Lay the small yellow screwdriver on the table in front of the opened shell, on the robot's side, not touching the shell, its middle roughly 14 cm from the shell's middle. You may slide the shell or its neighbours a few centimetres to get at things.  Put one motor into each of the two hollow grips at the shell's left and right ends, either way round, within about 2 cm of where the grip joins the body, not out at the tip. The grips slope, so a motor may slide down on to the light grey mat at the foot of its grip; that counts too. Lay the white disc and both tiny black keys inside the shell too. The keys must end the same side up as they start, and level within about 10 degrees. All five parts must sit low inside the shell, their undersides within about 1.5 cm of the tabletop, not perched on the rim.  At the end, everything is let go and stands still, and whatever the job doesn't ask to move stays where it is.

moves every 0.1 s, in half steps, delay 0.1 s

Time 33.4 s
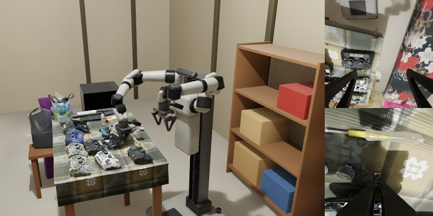C520 R444696654501600500553499415008e460619734 L503652600500600501555501417089e569601626

R492456502499538502500
R491466506502538501500
R487468506502538501500
R483470503500538500500
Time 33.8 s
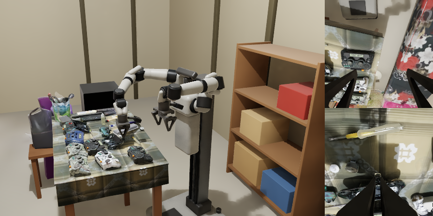C520 R443689653500600499530499404008e462613736 L503652600500600501555501417089e569601626

R481474504500540500500
R478480505502540501500
R476484504502538501500
R475486502501538498500
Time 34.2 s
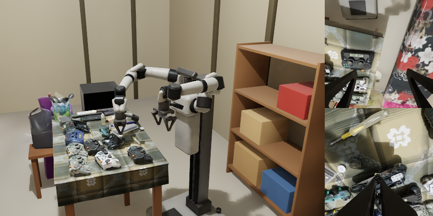C520 R440685653500600499504499400008e464610737 L503652600500600501555501417089e569601626

R469490504501538498500
R462492504500540500500
R463496502500540500500e494506494
R465498499501538498500e492508490
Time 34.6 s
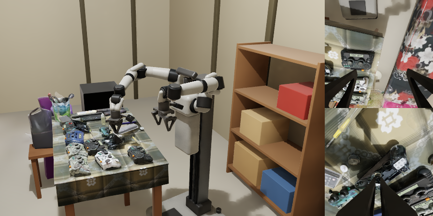C520 R432683654499600499473499404008e465610737 L503652600500600501555501417089e569601626

R468502498501538498500
R471502498501538498500
R476506496499538497500
R478510497499540497500
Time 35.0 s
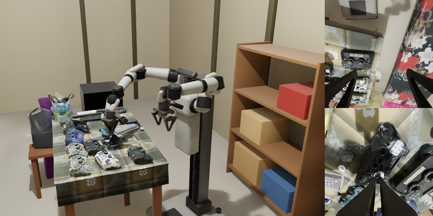C520 R426684654499600501447500415008e464611734 L503652600500600501555501417089e569601626

R483514496498536499500
R486516496498530499500
R491514496498524499500
R494512498498520499500
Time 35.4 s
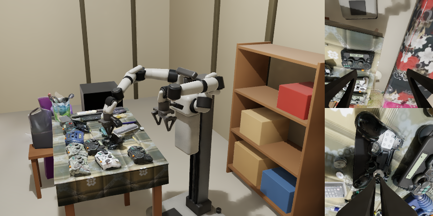C520 R422687654499600500429500430008e463612731 L503652600500600501555501417089e569601626

R497510498498516499500
R497508498498514499500
R498510499499514497500
R498510499499514497500
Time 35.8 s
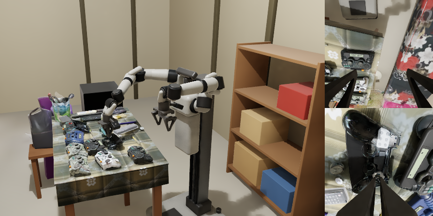C520 R422689654499600500421500438008e463614729 L503652600500600501555501417089e569601626

R497510498500512500500
R497504498500508500500
hold
hold
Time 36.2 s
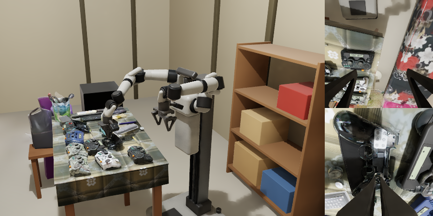C520 R421691653499600500418500443008e463615728 L503652600500600501555501417089e569601626

hold
R494512501
R490522501
R491524499
R494514498
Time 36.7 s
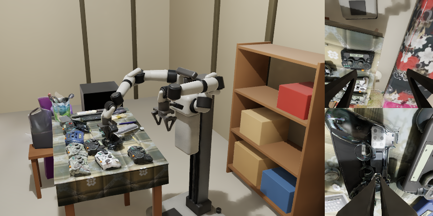C520 R420693654500600500417500445008e462616727 L503652600500600501555501417089e569601626

R497510498
R497510498
R497510498
R497510498
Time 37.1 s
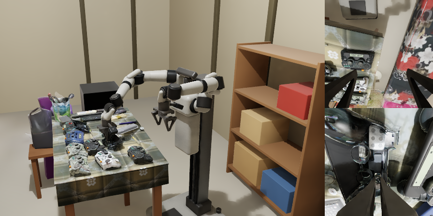C520 R420696654500600500416500445008e461617727 L503652600500600501555501417089e569601626

R497508498
R498510499
R498508499
R498504499
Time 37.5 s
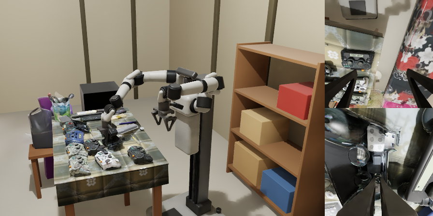C520 R420698653500600500416500445008e461618727 L503652600500600501555501417089e569601626

hold
hold
hold
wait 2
R500500500500498500514
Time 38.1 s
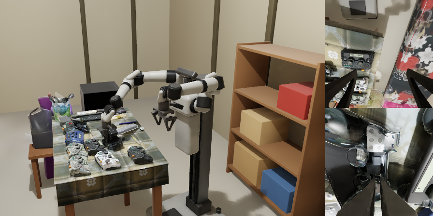C520 R420698653500600500417500445008e461619726 L503652600500600501555501417089e569601626

hold
hold
R499498502500500500495
R499498502500500500495
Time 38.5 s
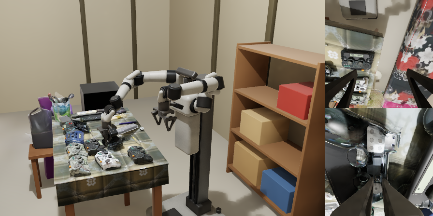C520 R420698653500600500417500444015e461619726 L503652600500600501555501417089e569601626

hold
hold
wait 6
R500478500
R501458498
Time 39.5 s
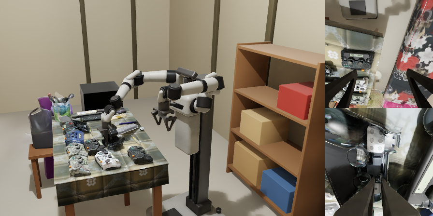C520 R420698653500600500417500444011e461618727 L503652600500600501555501417089e569601626

R499438504500486500500
R499428509497472501500
R494438527499466502500
R494452542499464502500
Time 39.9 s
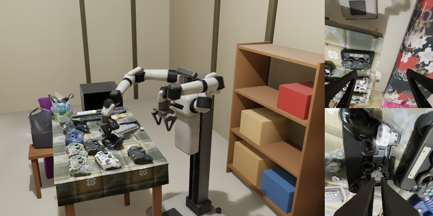C520 R420689655501600500426501433011e463614731 L503652600500600501555501417089e569601626

R493470558500466500500
R493482572500466500500
R495494552500482500500
R494496549500484500500
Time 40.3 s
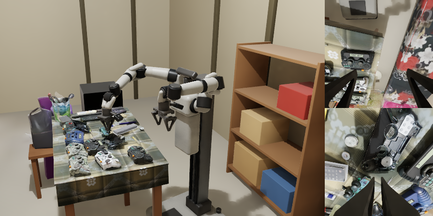C520 R419683665500600499445500416011e465610742 L503652600500600501555501417089e569601626

R499494557500470500500
R497496548500478500500
R489496557500482500500
R497496563500472500500
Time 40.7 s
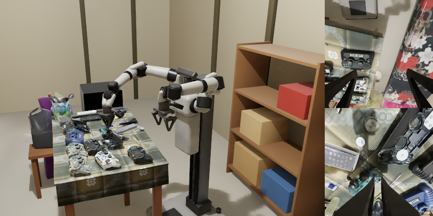C520 R418683675500600499460499408011e466610750 L503652600500600501555501417089e569601626

R499498549500480500500
R493498555500482500500
R498496558499472502500
R495496547499480502500
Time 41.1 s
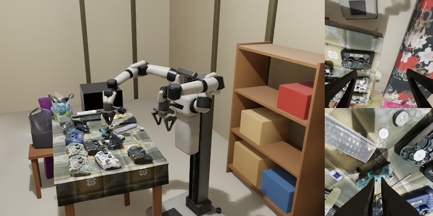C520 R418683686500600500479500402011e468610757 L503652600500600501555501417089e569601626

R494502542500482500500e503510528
R498506537498476499500e499512523
R499508538498478499500
R496502521498490499500
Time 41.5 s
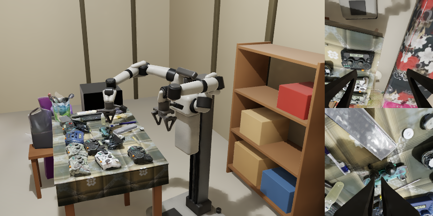C520 R418684695500600501496501400011e469611762 L503652600500600501555501417089e569601626

R495506511500494500500
R497512508499490502500
R498512506497488501500
R498510506498492499500
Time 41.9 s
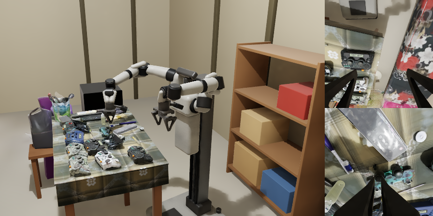C520 R418686698499600501502501400011e469612763 L503652600500600501555501417089e569601626

R495508504498494499500
R494504501497494501500
R496504502497496501500
R496504502499496502500
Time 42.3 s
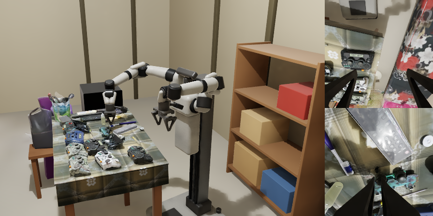C520 R418689700500600501509501400011e468613763 L503652600500600501555501417089e569601626

R496502502499496502500
hold
R497496498
R497494498
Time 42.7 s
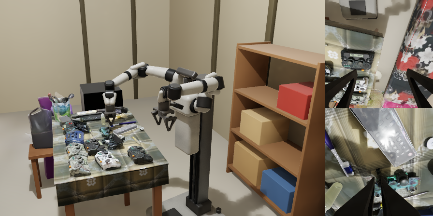C520 R418690700500600501511501401011e468614764 L503652600500600501555501417089e569601626

R497496498
R498496499
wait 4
R503500499497500515508
R504502501496500528508
R511500502497498534505
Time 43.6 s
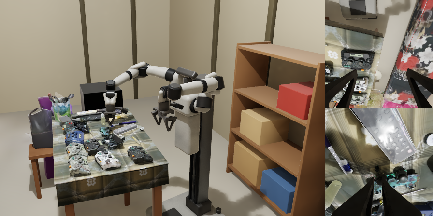C520 R417690700495600499511500401014e469613765 L503652600500600501555501417089e569601626

R505500503496500536500
R506502502496500536500
R506504502497500534500
R500514500498500518500
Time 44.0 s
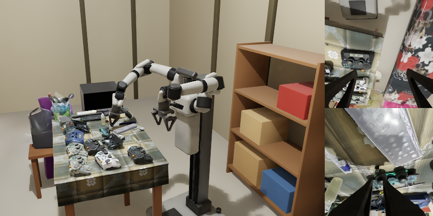C520 R418691700467594496512500401018e476610772 L503652600500600501555501417089e569601626

R496522499
R492524502
R497516498
R498514499
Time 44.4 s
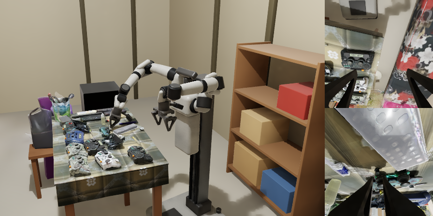C520 R417694700463593495512500401018e477611773 L503652600500600501555501417089e569601626

R494516501
R496518502
R499516502
R497514501
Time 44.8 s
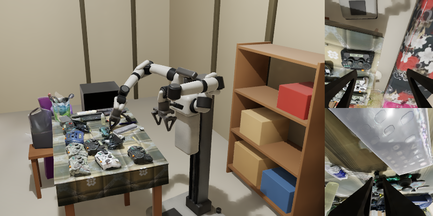C520 R417697700463593495512500401018e476612772 L503652600500600501555501417089e569601626

R494514501
R496514502
R499510502
R500506500
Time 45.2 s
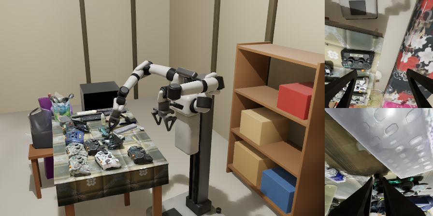C520 R416698700463593495512500401018e475612771 L503652600500600501555501417089e569601626

R502504501
R501504503
R501504503
R501504503
hold
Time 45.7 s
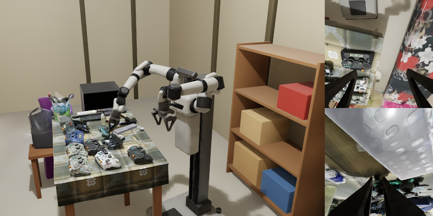C520 R416699700463593495512500401018e475612771 L503652600500600501555501417089e569601626

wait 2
R500500500500500500495
R500500500500500500495
R500500500500500500492
R500498500500500500494
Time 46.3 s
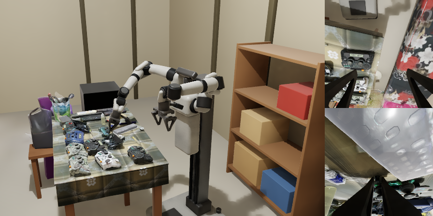C520 R416699700463593496512500401012e474612771 L503652600500600501555501417089e569601626

R500498500500500500495
R500498500500500500495
R500498500500500500495
hold
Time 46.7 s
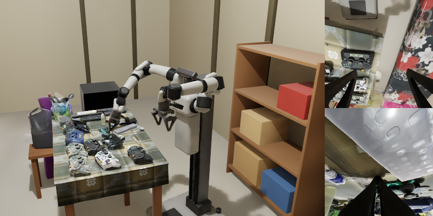C520 R416699700463593496511500401005e475612771 L503652600500600501555501417089e569601626

R500498500500500500506
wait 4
R507480500
R516460501
R514434497500514500500
R508420491500528500500
R504428464498534503500
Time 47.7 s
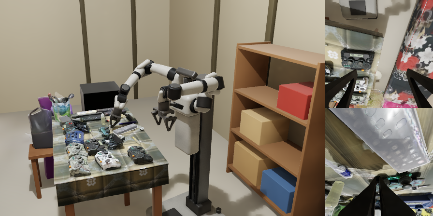C520 R418692701464593500504501400005e477610772 L503652600500600501555501417089e569601626

R509444446498536503500
R519476431501530498500
R520492422501526498500
R515498433501520498500
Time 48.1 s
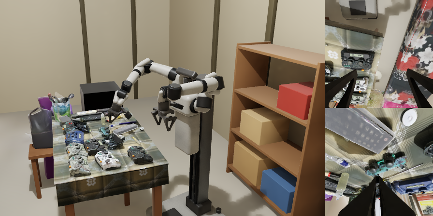C520 R419683691463592508478500402005e475608766 L503652600500600501555501417089e569601626

R514502438501522498500
R512500434501528498500
R515498433499522497500
R517500430499520497500
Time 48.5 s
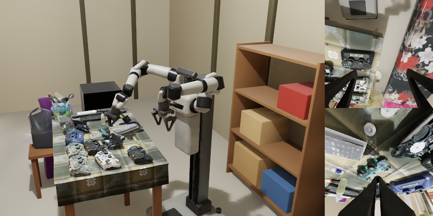C520 R420682678465592515461500408005e468609752 L503652600500600501555501417089e569601626

R514502431501526498500
R514502435501524498500
R522502430499520497500
R517500430499526497500
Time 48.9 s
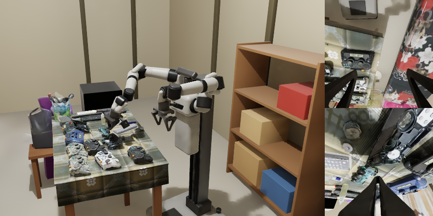C520 R422682665468592521445499417005e464611737 L503652600500600501555501417089e569601626

R517500434499522497500
R522506438501520498500e517500416
R516508446501524498500e523498417
R513504451500520500500
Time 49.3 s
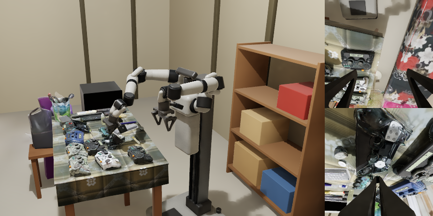C520 R424684653474593526430500428005e465613722 L503652600500600501555501417089e569601626

R514502464500512500500
R511510479499510497500
R507518486499512497500e516502468
R504520491501512498500e519498467
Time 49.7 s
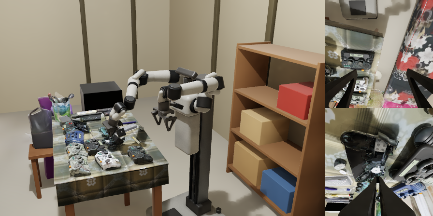C520 R425685647476593528423500436005e467615712 L503652600500600501555501417089e569601626

R505512489502508501500
R506506487
R505508492498506499500
R504508493498508499500
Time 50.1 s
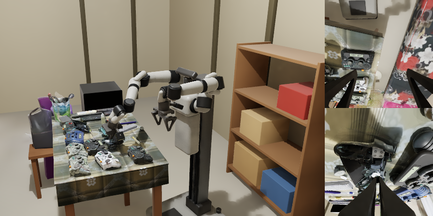C520 R425688645477593531420500440005e470616707 L503652600500600501555501417089e569601626

R504512493498506499500e515498481
R504512493501504498500e516496479
R503502495
R504498493
